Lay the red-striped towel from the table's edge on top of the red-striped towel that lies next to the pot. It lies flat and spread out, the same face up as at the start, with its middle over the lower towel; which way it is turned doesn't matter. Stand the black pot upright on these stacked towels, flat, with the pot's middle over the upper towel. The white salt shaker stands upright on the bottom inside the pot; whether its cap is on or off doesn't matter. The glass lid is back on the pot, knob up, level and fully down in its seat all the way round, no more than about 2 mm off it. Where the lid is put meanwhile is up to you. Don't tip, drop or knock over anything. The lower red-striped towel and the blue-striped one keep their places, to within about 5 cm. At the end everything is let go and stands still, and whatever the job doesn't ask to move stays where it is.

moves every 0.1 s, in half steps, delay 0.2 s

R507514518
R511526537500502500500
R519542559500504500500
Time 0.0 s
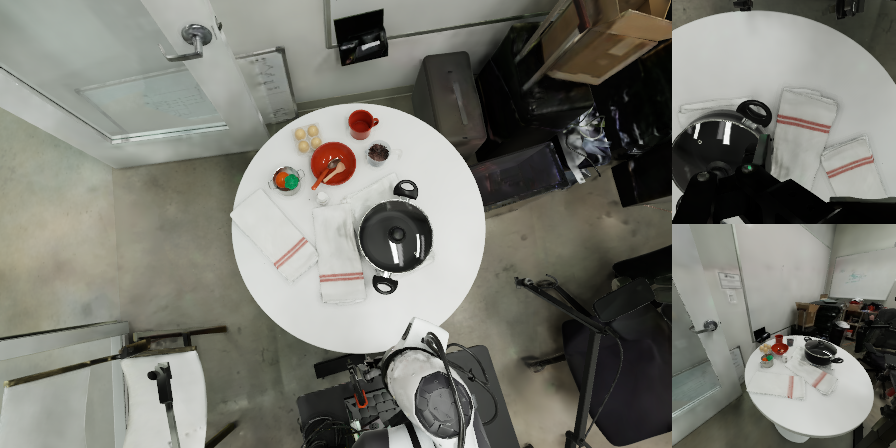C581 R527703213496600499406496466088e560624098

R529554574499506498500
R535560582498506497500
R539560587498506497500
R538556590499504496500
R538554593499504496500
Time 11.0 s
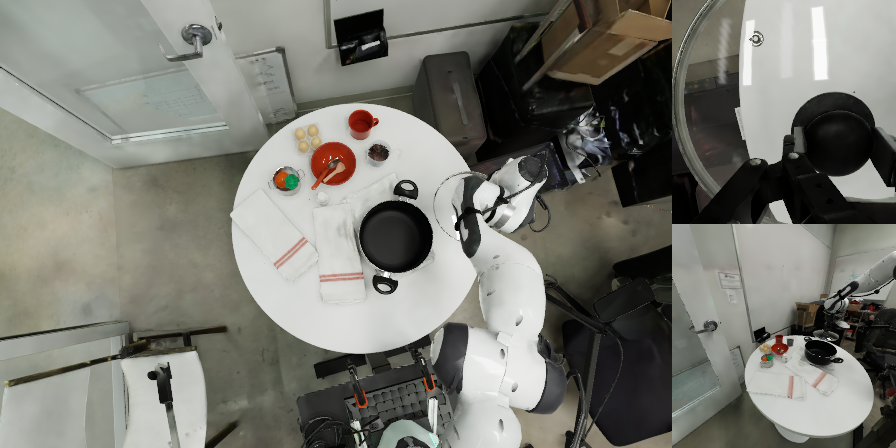C581 R608789312499600498401499489046e568671213

R497550525
R497544525
R498536527
R498530527
R498518527
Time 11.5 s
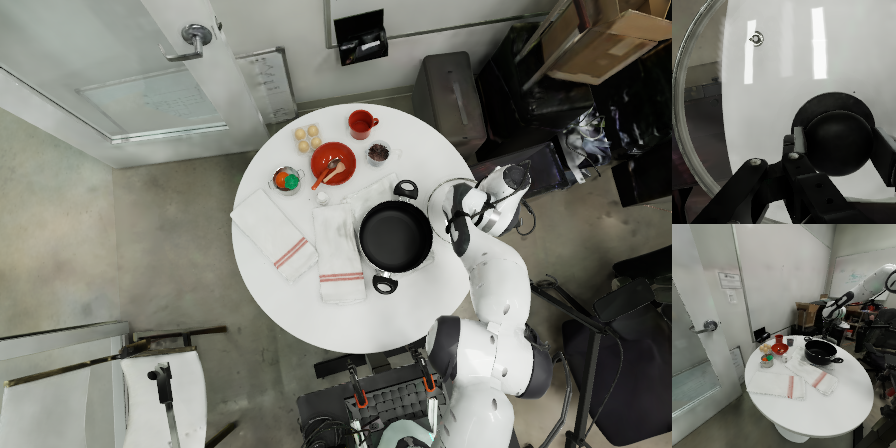C581 R607802312499600498401499489046e569679215

R498516527
R499512524
R499510524
R499504524
R499502524
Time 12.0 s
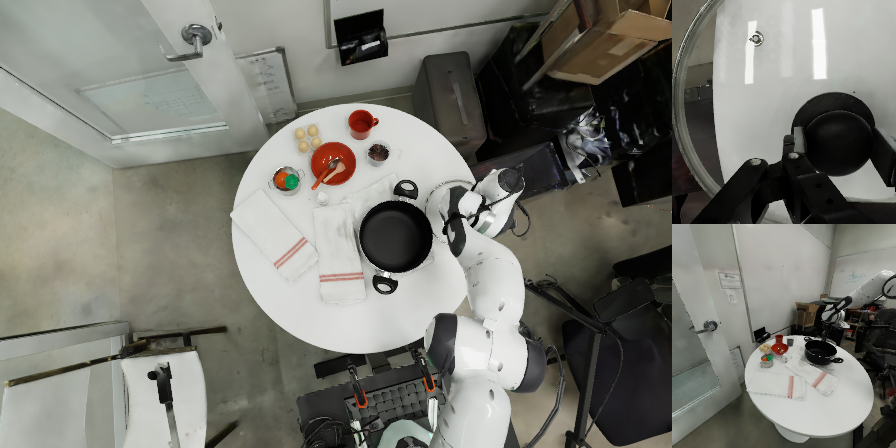C581 R606809312499600498401499489046e569685216

R499502524
R499504524
R497506522
R496506521
R495506517
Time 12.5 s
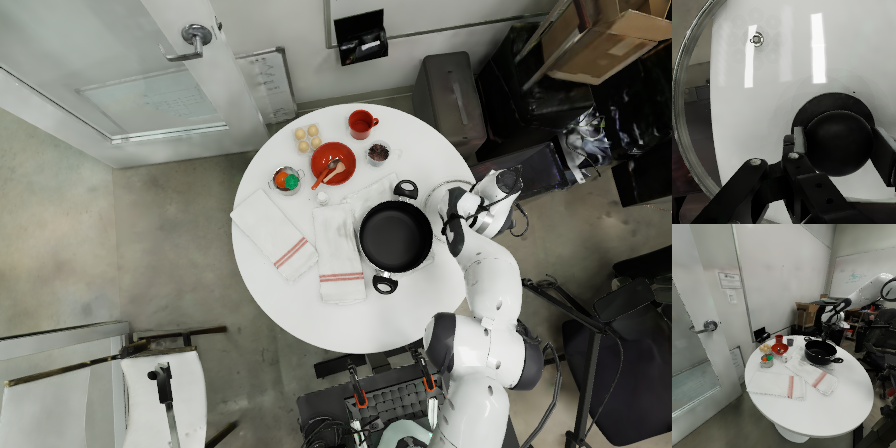C581 R607811313500600499401499488046e570687216

R494506515
R494506512
R494506512
R494506512
R493506511
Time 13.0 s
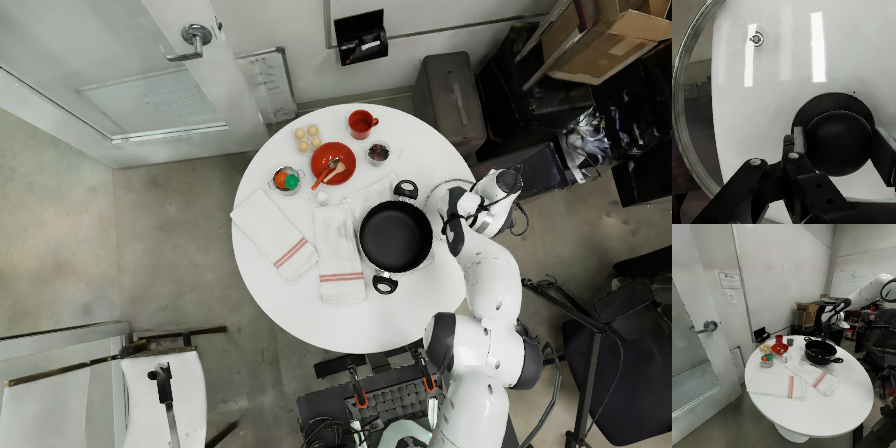C581 R607811313500600499401499488046e570688216

R495506507
R496506501
R496506498
R496506495
R497506492
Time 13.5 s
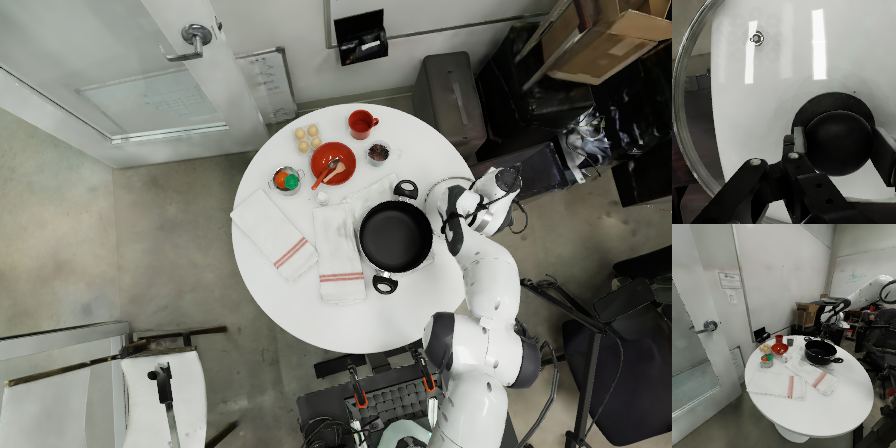C581 R607811316500600501401500488046e570690216

R497506492
R497506492497500500524
R497506492497500500524
R498506491497500500524
R498502494497500500517
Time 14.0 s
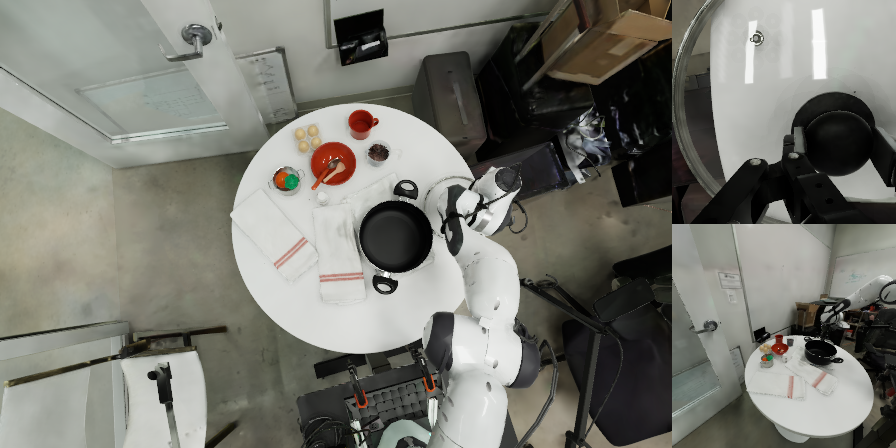C581 R606812316500600501401500488054e570690216

R502492499500500500507
R504486502
R504486502
R504488499
R503490495
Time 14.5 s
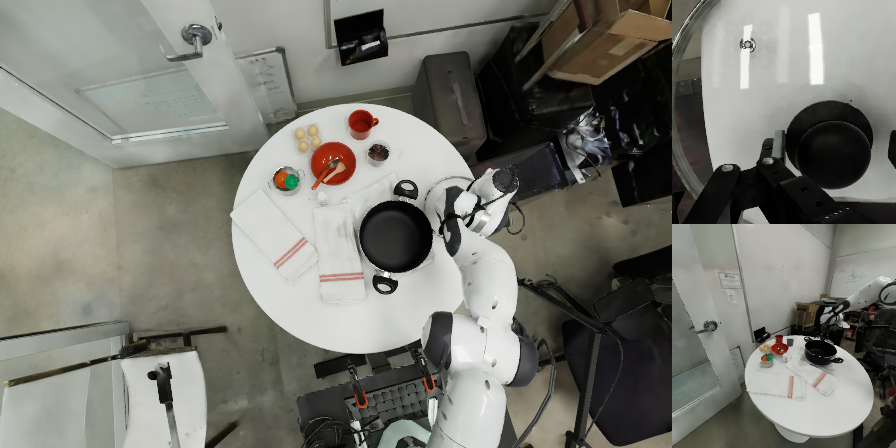C581 R606813315500600500401500488071e569691217

R503492495
R502494493
R501498492
R500474490
R498450491501496502500
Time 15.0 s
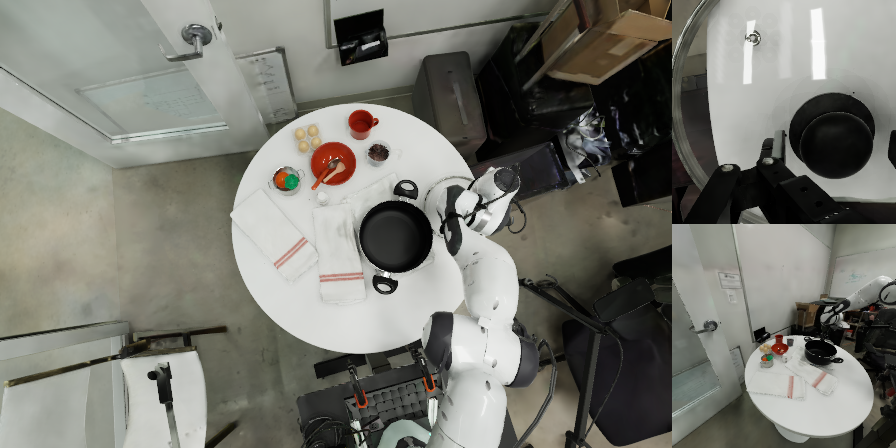C581 R606812316500600501401500489071e569689216

R482408494507494502500
R468376495510490503500
R439364495512488503500
R413364493514488504500
R397396490514488504500
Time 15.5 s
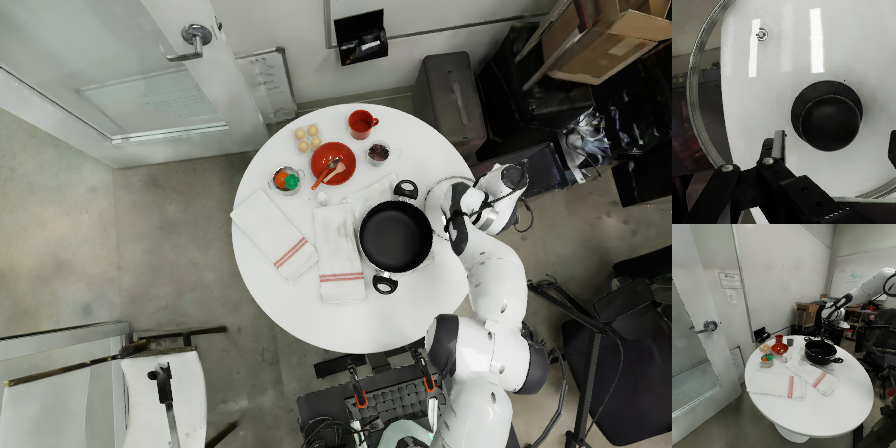C581 R605798316499600503401500487071e568678215

R392426486514488504500
R392460486514488504500
R396484488515488503500
R397496493514490502500
R399500496514490502500
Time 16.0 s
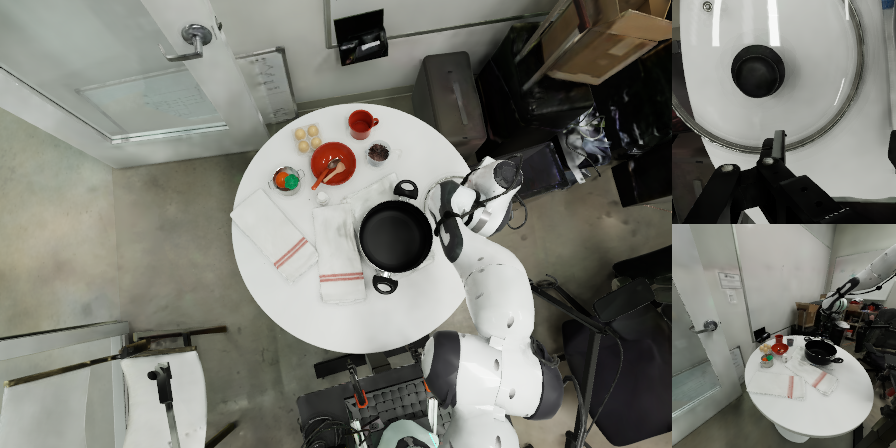C581 R589783316496600508402498483071e562661211

R399500501514492502500
R400498506514492502500
R401496507517494502500
R401494507517496502500
R401494507515496503500
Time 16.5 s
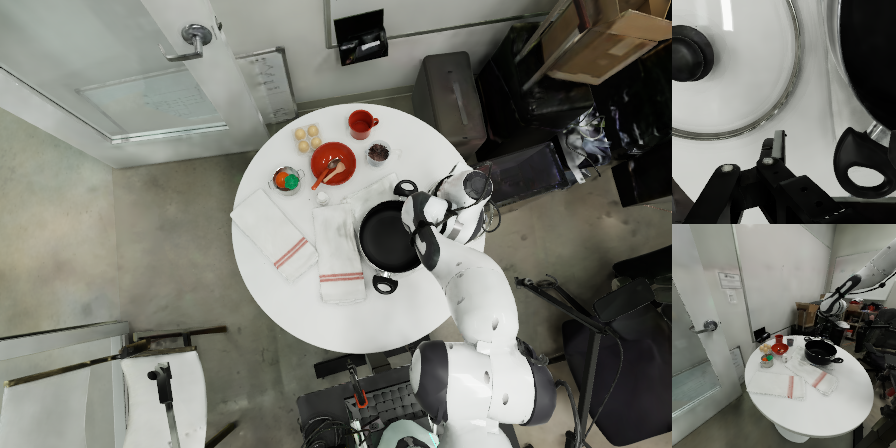C581 R568784314494599513403498476071e555655209

R401494507514496502500
R402494509514496502500
R401494510514496502500
R401494510515496503500
R399494511515496503500
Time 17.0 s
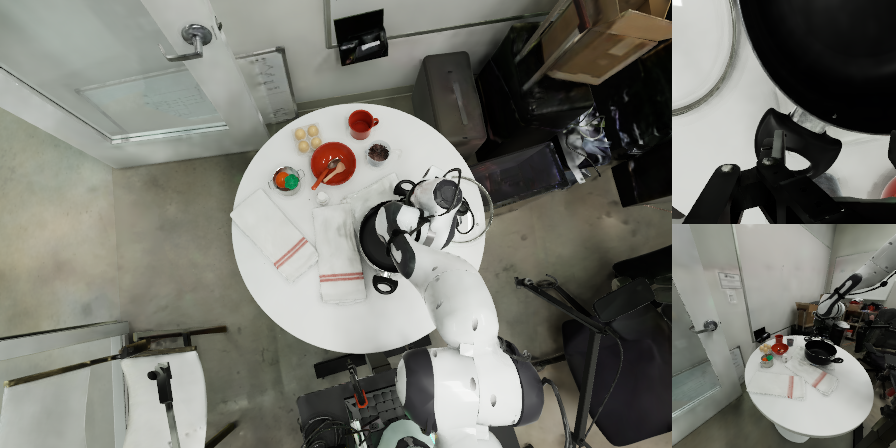C581 R550784314492598518404498472071e549653208

R401494510515496503500
R401496510515496503500
R400498513515494503500
R400500513517494502500
R400504513515494503500
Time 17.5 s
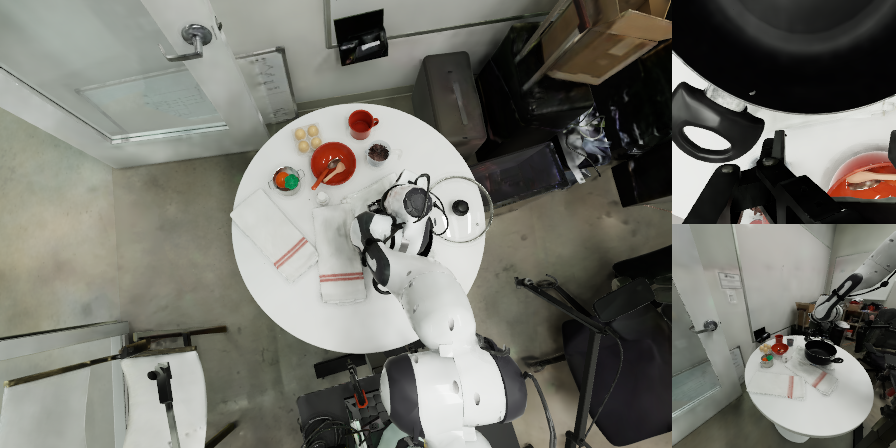C581 R532784314490597524405498468071e543652208

R400510513515496503500
R400518516515496503500
R403524519515498503500
R401532520515498503500
R405536522515498503500
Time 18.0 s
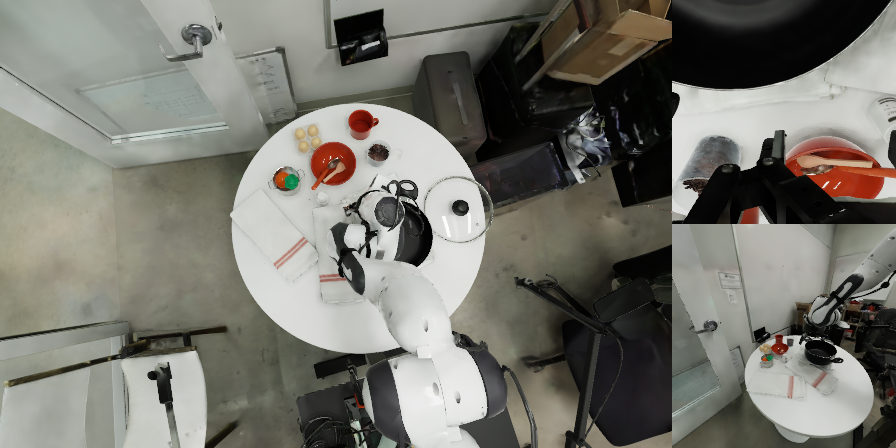C581 R514785313488595528407498464071e536653207

R430530525512498503500
R440528530512498503500
R448526534512498503500
R451524534512498503500
R452522533512498503500
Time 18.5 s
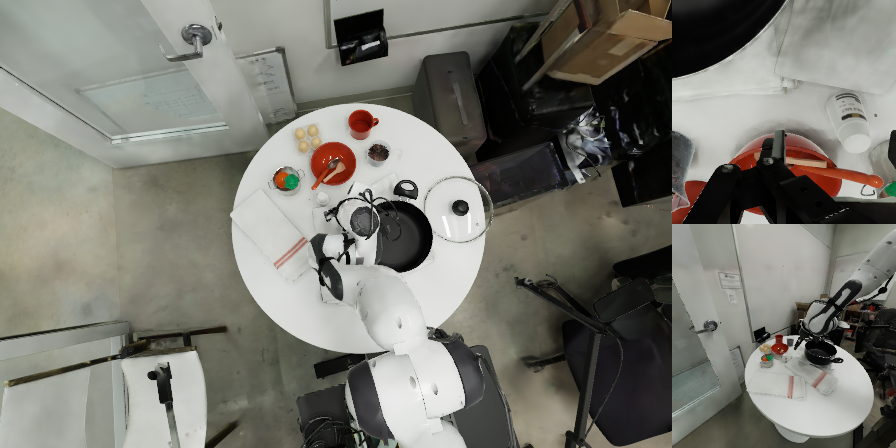C581 R501790312486594531407499462071e530657208

R454520532511500501500
R458518531510500503500
R464516531510500503500
R469514532511500501500
R474514531511500501500
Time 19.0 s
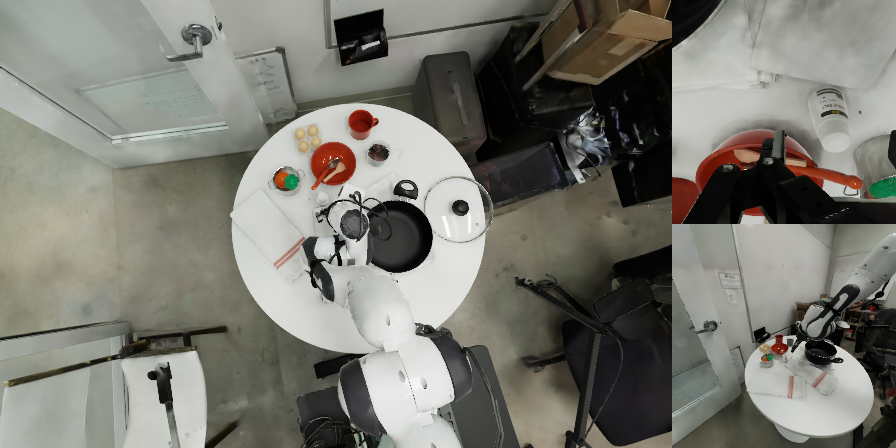C581 R494792312485593532408499461071e527660209

R472516530511500501500
R474514528510500503500
R480512529508500501500
R484510528508500501500
R487506528508502501500
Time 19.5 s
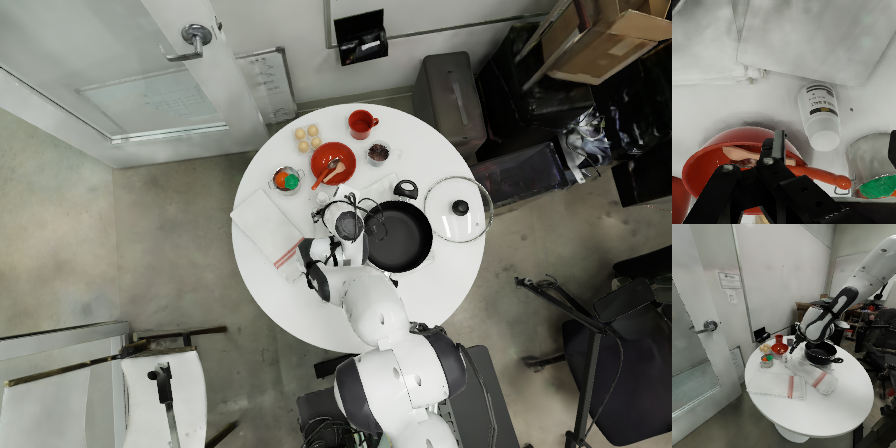C581 R492794312484593534408499460071e525662209

R488506527508502501500
R488506527508502501500
R490508523507500499500
R495508517
R497506510
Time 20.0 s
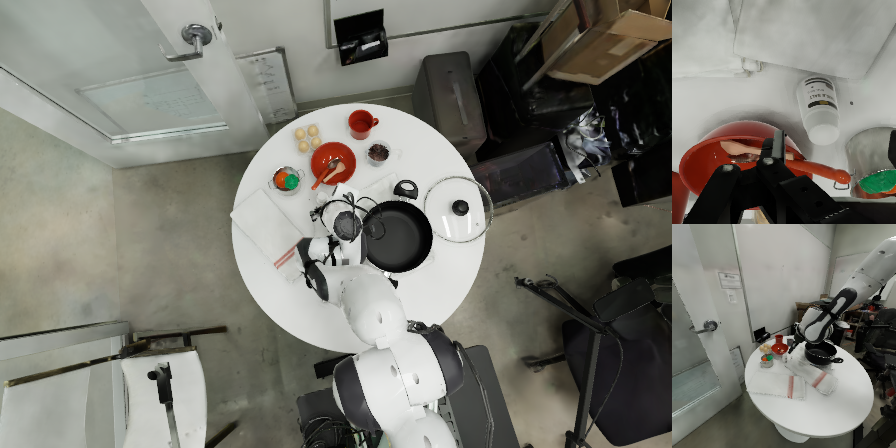C581 R490794315484592536408499461071e525663210

R501502504
hold
R502496499
R502496496
R502496496
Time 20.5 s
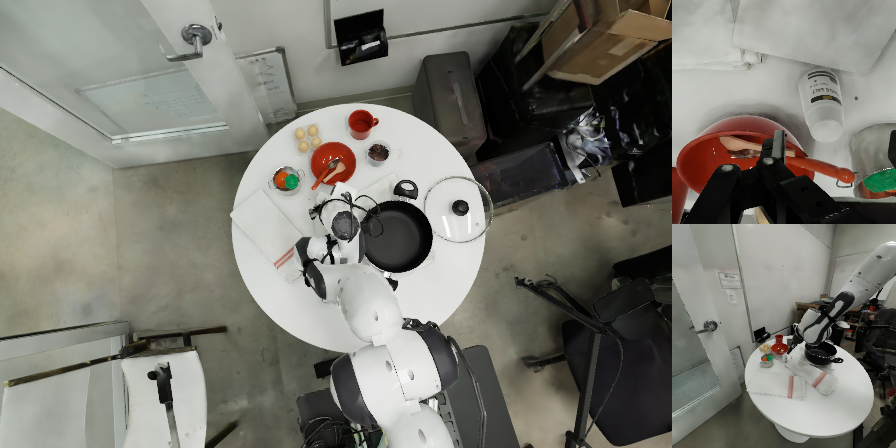C581 R490795316484591538408500461071e524665210

R501496494
R501496494
R501496494
R501496494
R501496494
R501496494
R501496494
R501498494
R502498493
R501500494
R502500496
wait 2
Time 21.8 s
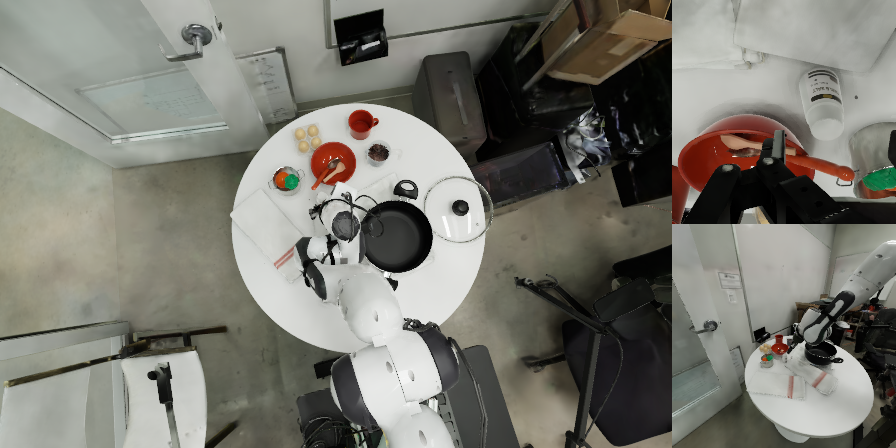C581 R490794316484591537408500461071e524665210

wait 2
R496520508
R492540516
R487564526
R483582537
R482574538
R480572542
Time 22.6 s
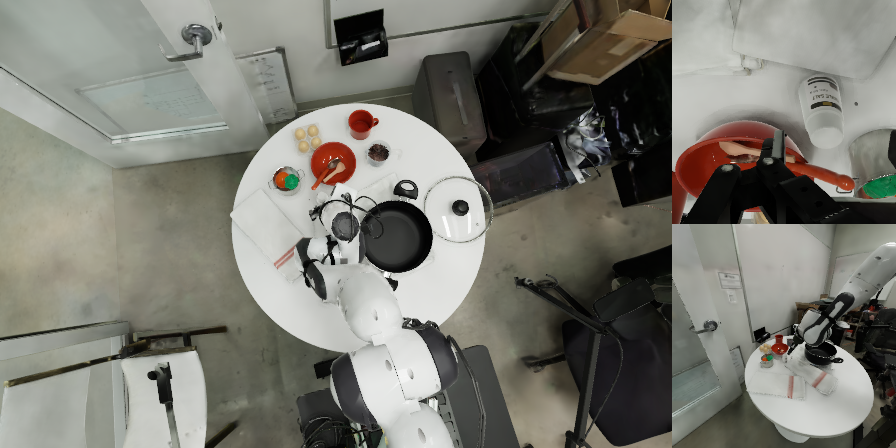C581 R490799316485592537408500460071e524668211

R480564542
R481558541
R482554538
R487542531
R487538528
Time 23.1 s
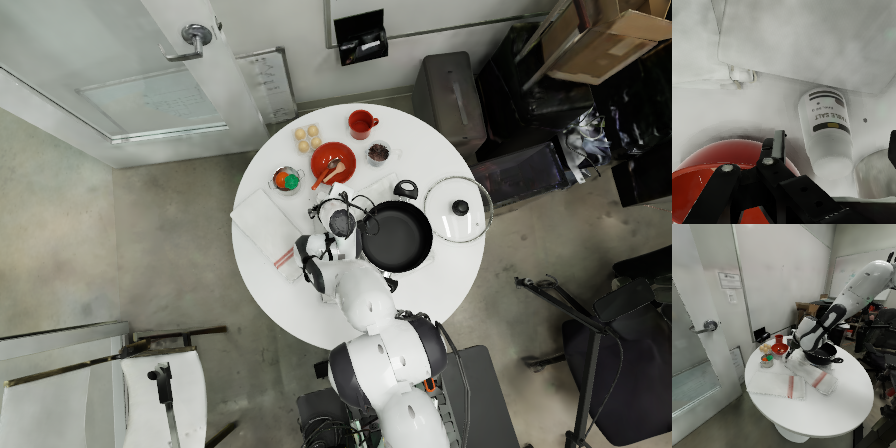C581 R488807319484592536408500460071e522677214

R490534526
R492534525
R492536525
R493536523
R492536522
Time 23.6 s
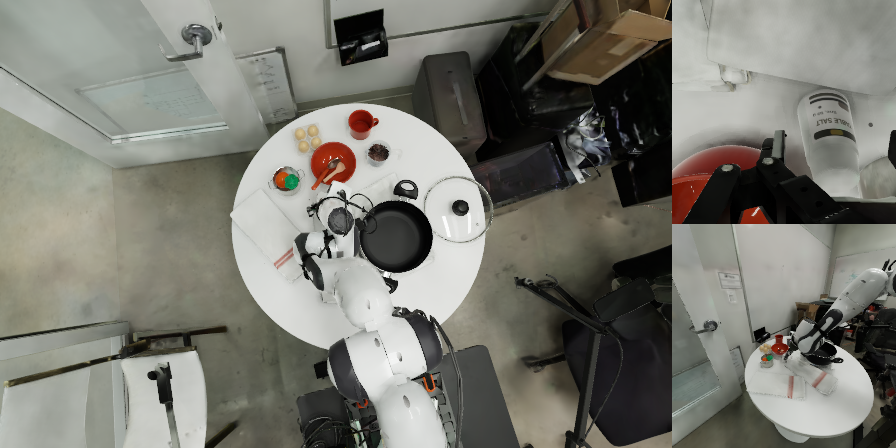C581 R487811321484592537408500460071e522683214

R493532521
R495526517
R497522515
R497518512
R497516512
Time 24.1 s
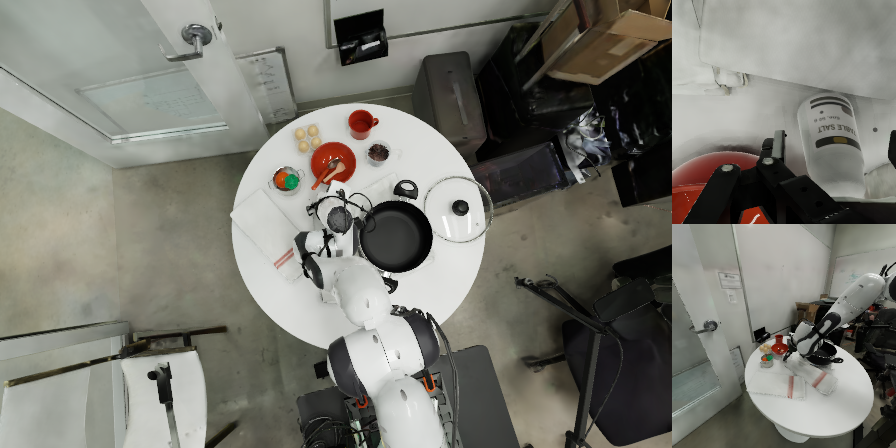C581 R486814323484592537408500460071e522686215

R497516512
R497514512
R497512510
R498506507
hold
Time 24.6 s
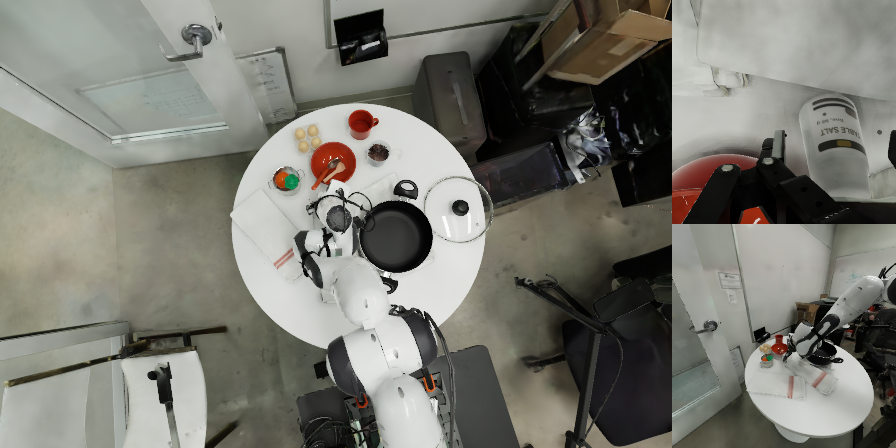C581 R486816324484592537408500460071e521688215

hold
R502496499
R502496496
R502498496
R502498496
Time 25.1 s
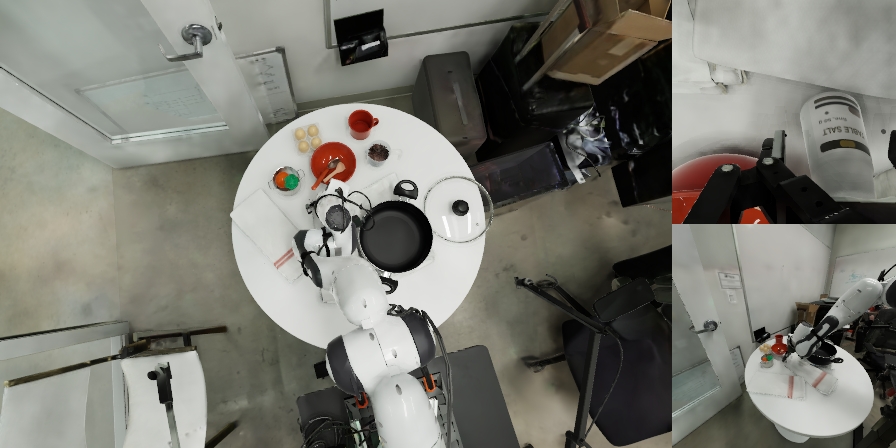C581 R485816325484591537408500460071e521690215

R502498496
R502498496
R502498496
R502498496
R502498496
R502498496
R502498496
R502498496
R502498496
R500496497
R502496499
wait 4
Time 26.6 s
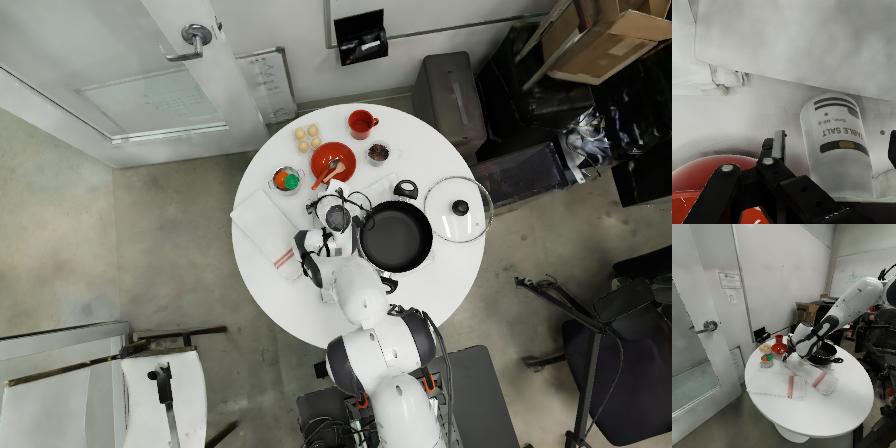C581 R486816324484592537408500460071e521689215

hold
R498500501501500502460
R498500501501500502460
R498500501501500502460
R497500500501500502460
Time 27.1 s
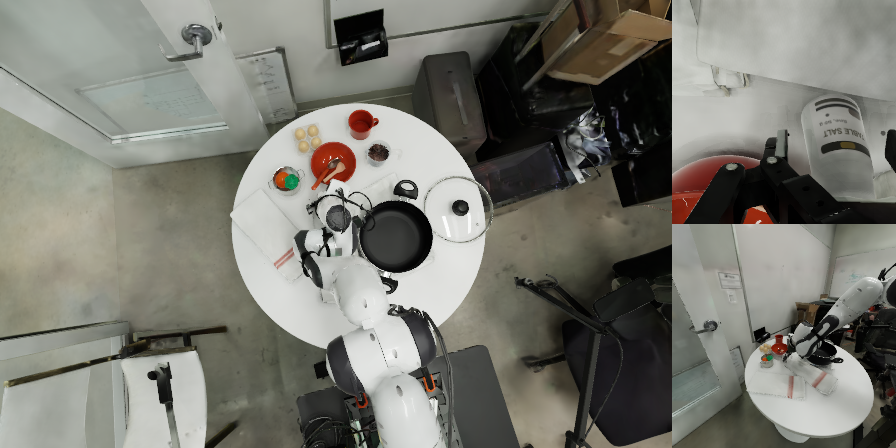C581 R486816324485592537408500461057e521689215

R496500501501500502460
R496500501501500502463
R496500501501500502463
R497500500501500502463
hold
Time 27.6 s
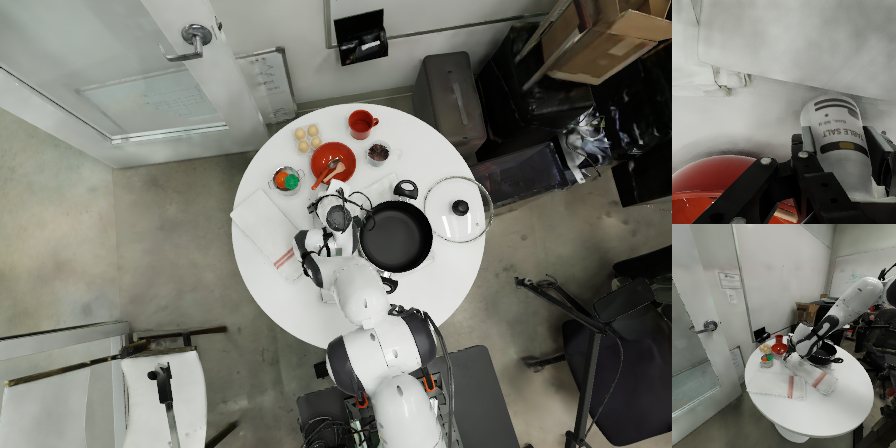C581 R486816324484592537408500461037e521689215

hold
hold
hold
R504478492500502500490
R509456483500506500490
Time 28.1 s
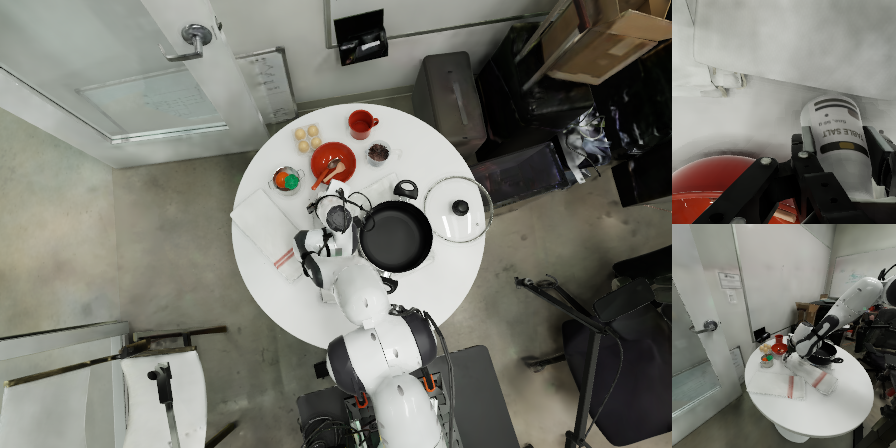C581 R486816324484591537408500461037e521688215

R513416469499510498490
R519382457497514500490
R523354446497518500490
R529340441496522498490
R547348434498522497490
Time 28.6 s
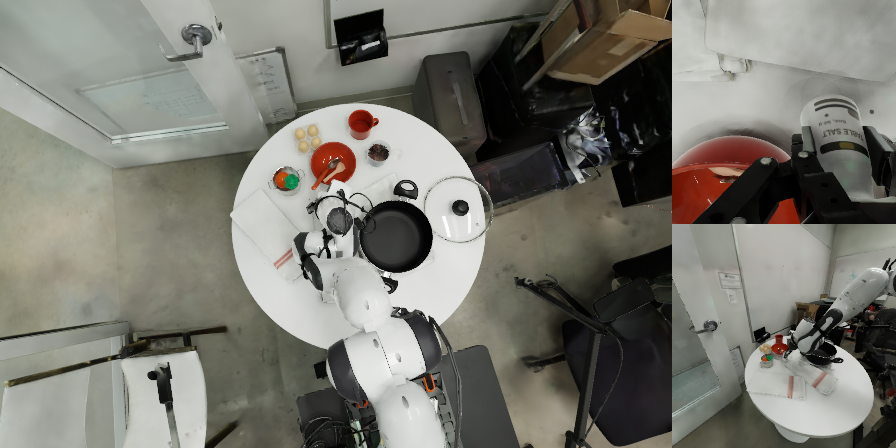C581 R486804322484591539407499464037e522677212

R563362432496522498490
R581398435496522498490
R593428444496524498490
R601460453496522498490
R600478461499520498490
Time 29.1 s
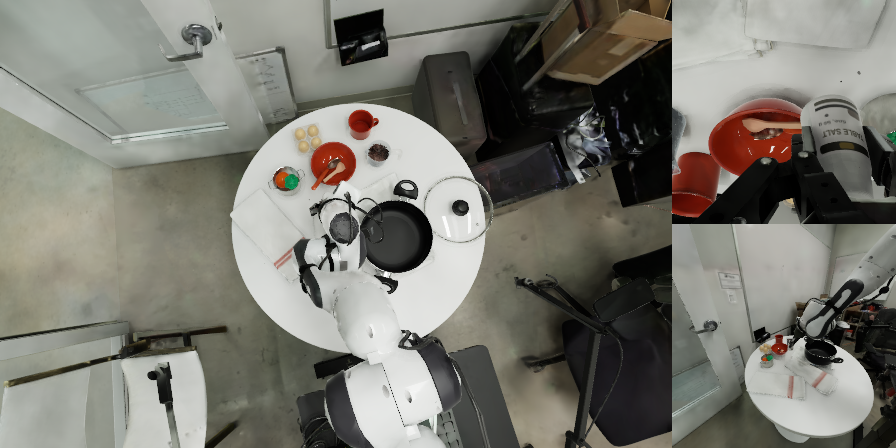C581 R494783314488591540404499473037e522655205

R598488468500518500490
R598490476500516500490
R596488480501516502490
R594486484501514502490
R590484485501512502490
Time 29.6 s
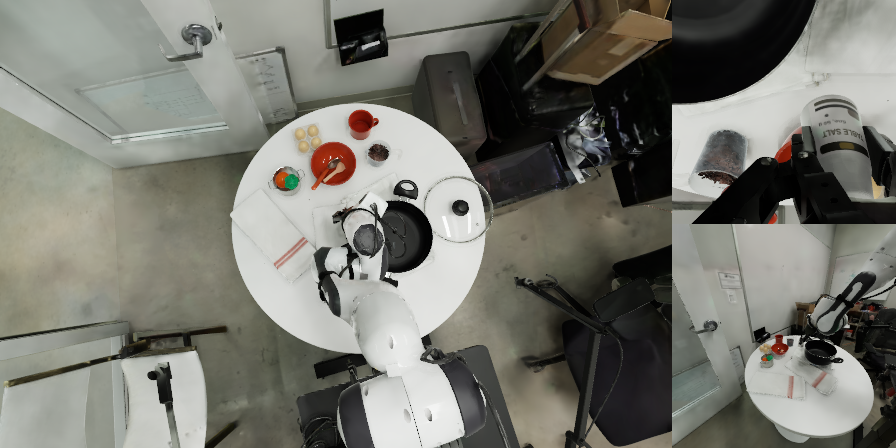C581 R514780306495592539401501485037e529647201

R589484483501512502490
R587486484501512502490
R587488484501512502490
R586500485501512502490
R584510487502514503490
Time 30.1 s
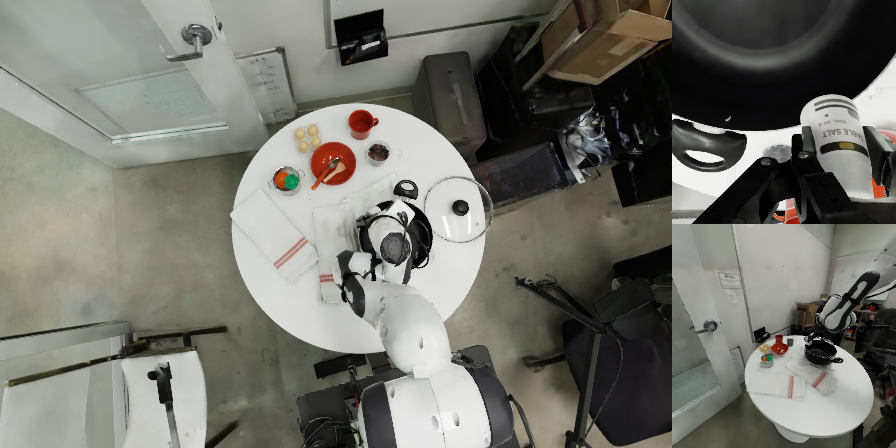C581 R532780302498592539400501493037e537644201

R572532491504510502490
R560552495503506500490
R541572503
R526590513
R513600520
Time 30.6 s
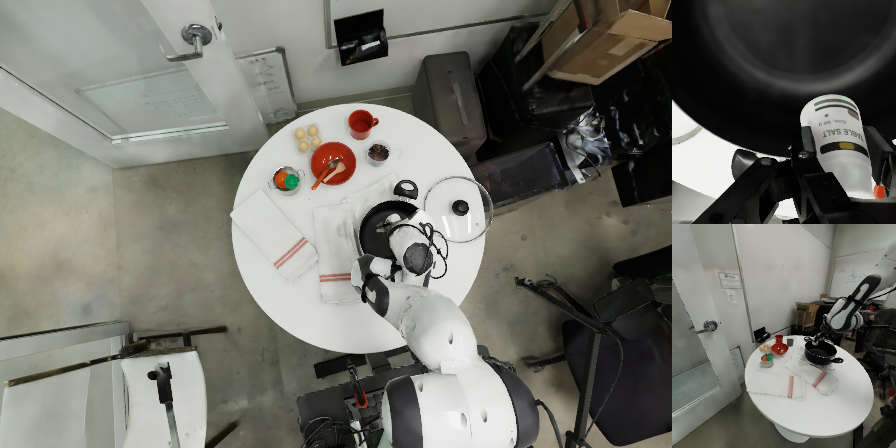C581 R544785297499592539400500498037e544645202

R507602528
R505578535
R506570539
R508560539
R507552538
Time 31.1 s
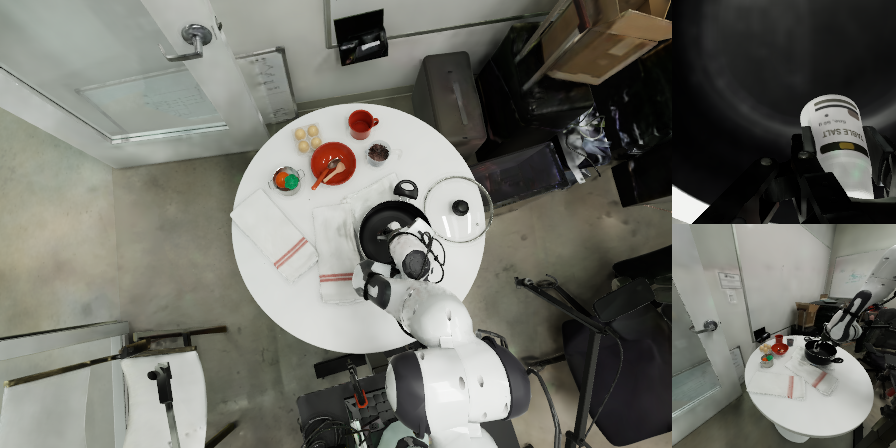C581 R546800294500592538400500499037e546654209

R509550537
R509544534
R508540532
R509530531
R508528529
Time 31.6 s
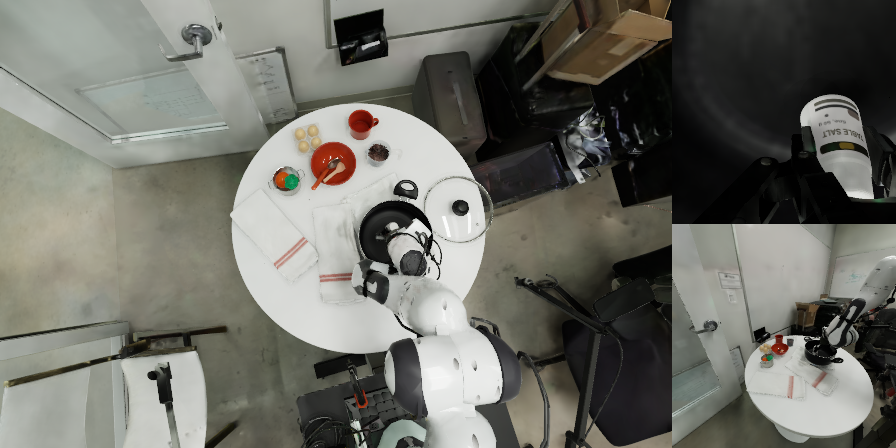C581 R546808295500592539400500499037e547661212

R508526529
R508528529
R510530528
R510528528
R508522527
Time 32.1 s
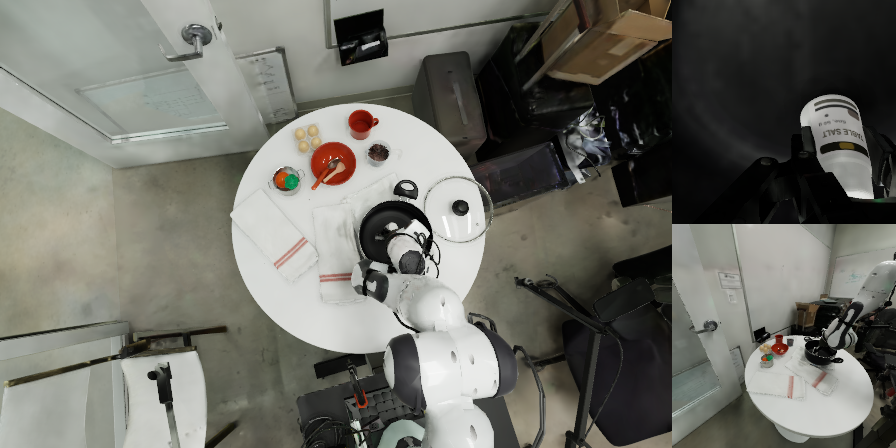C581 R545811296500592539400500499037e547664214

R508516527
R508512527
R508510527
R508510527
R507510522
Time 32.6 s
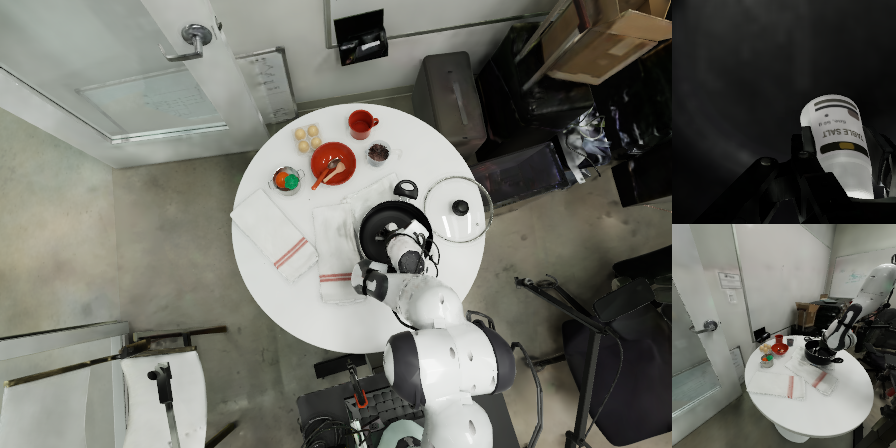C581 R546813296500592539400500499037e547666214

R507510515
R503508508
R500508500
R499508496
R499506493
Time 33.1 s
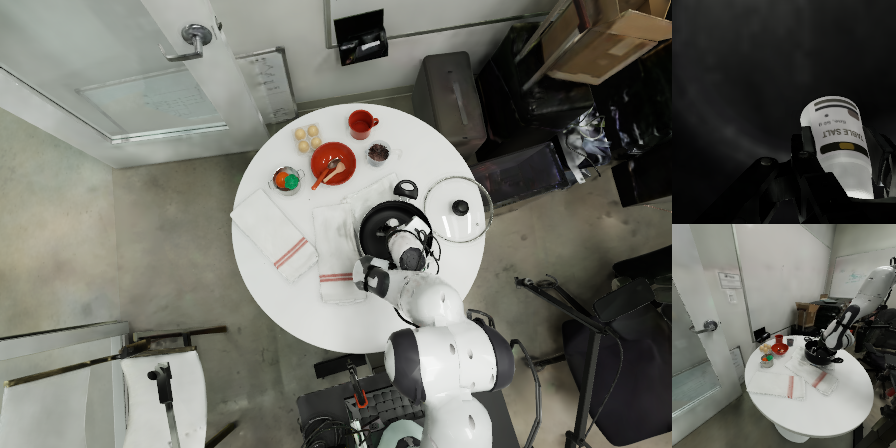C581 R547813300500591541400500499037e548668215

R498506491
R498506491
R498506491498500501527
R498506491498500501527
R498506491498500501527
R499500496498500501519
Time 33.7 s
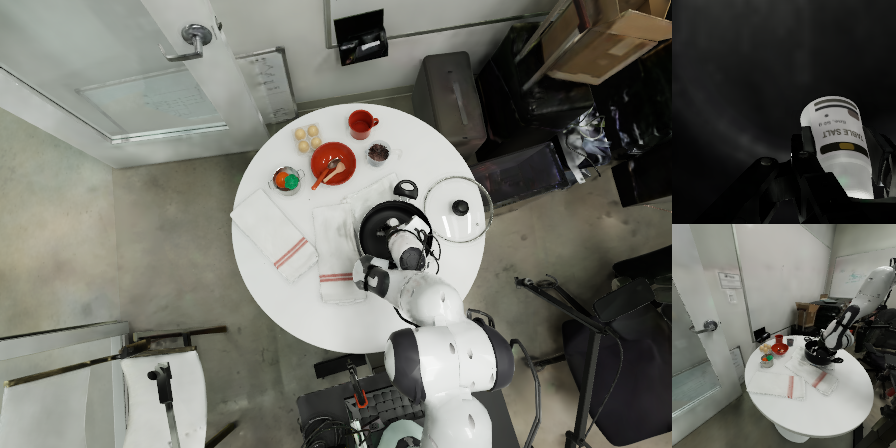C581 R547814300500591541400500499041e548669215

R500490503500500500509
R501484507
R499486506
R500488503
R500490500
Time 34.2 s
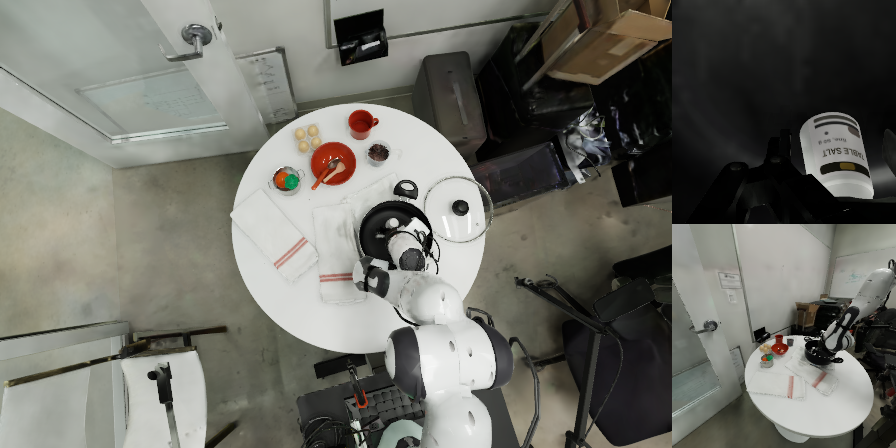C581 R547815299499592540400500499064e548670216

R500492497
R499496496
R499498493
R500476490496506501500
R500452490494510502500
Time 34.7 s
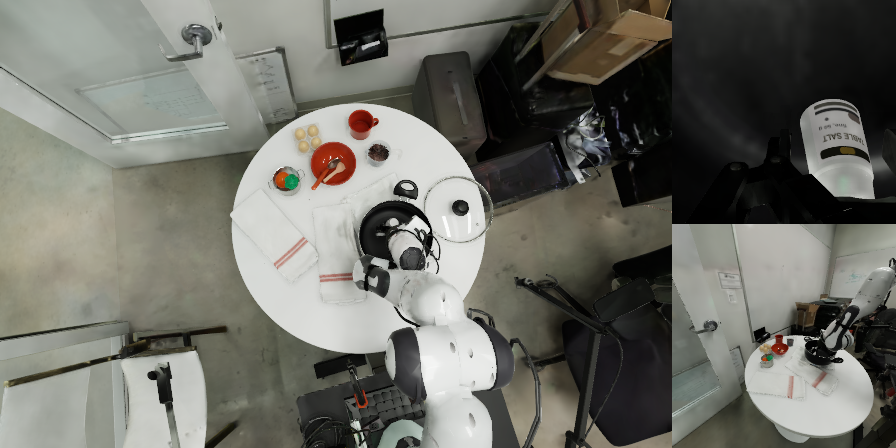C581 R547814300499591541400500499064e548668215

R501408492490518503500
R501374492487526506500
R490348485484532505500
R478338476482534507500
R454368462482536507485
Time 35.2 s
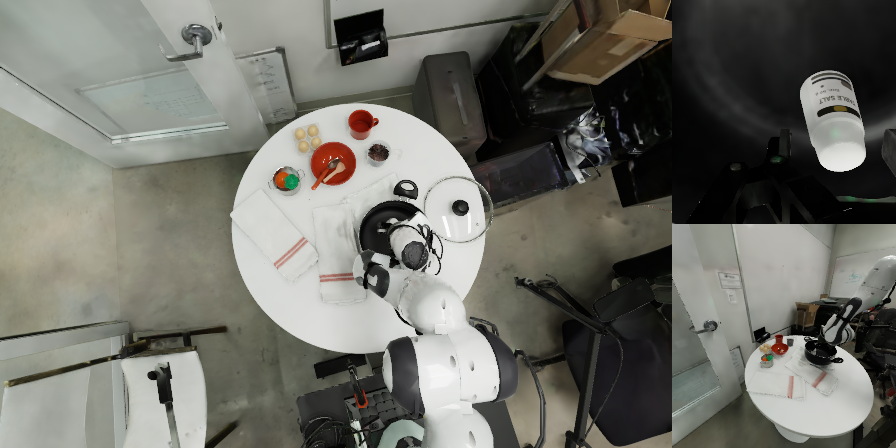C581 R547803301500593538400499504064e545660211

R436402449485536507485
R448448454489528506488
R445480454491524505500
R445498457492524503500
R436502459491526502500
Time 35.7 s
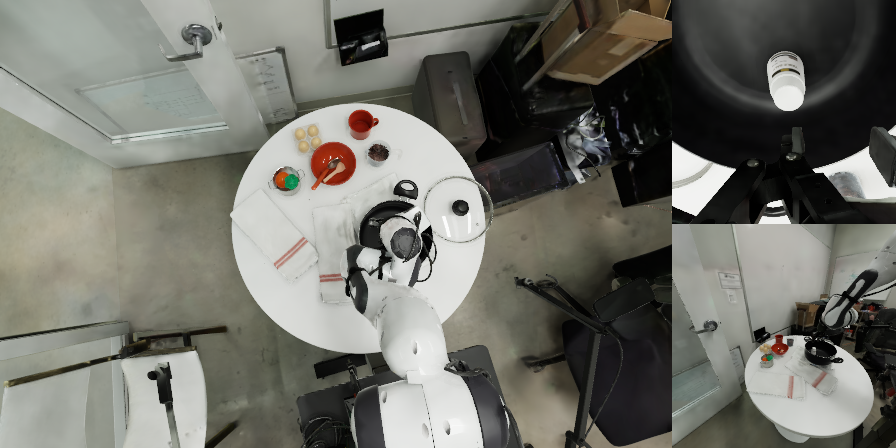C581 R538782296502596529402496521049e531643199

R424498459492526503500
R414494459492524503500
R412492460492524503500
R416490462492524503500
R419490462494524505500
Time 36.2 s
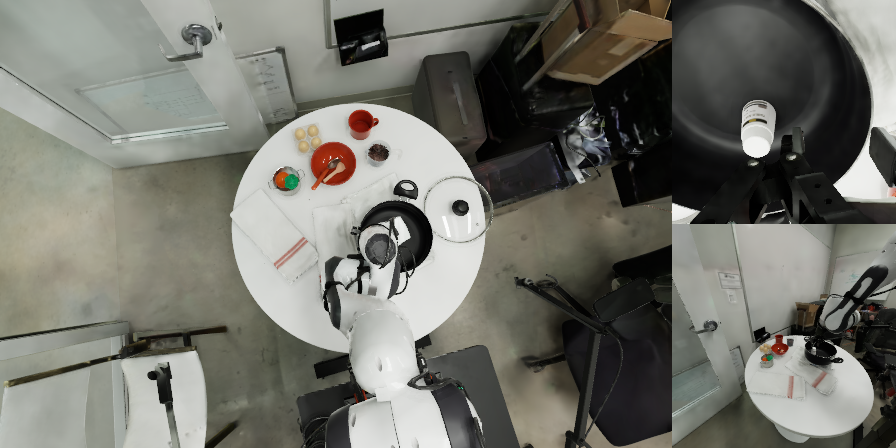C581 R524784287504597523405496532049e522641194

R419490462494524505500
R419492462494524505500
R417490464492524503500
R416490465492524503500
R414494466494526505500
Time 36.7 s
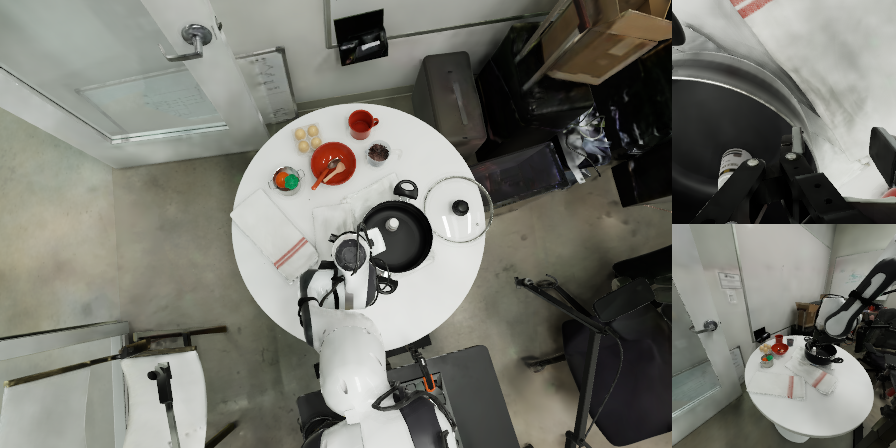C581 R507784278504599516410497544049e512640187

R413498467494528505500
R414508472492530506500
R416516475491530505500
R419530482492526503500
R420544487492524503500
